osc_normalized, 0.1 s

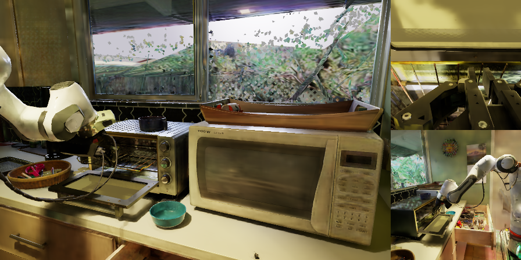R 669 92 145, 52 7 -85, -13 99 0, 15. Camera 52 -625 438, 85 49 -19, 50 -87 -1

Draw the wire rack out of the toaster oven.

[0.001, 0.002, 0.002, 0.000, 0.000, 0.000, 0.67]
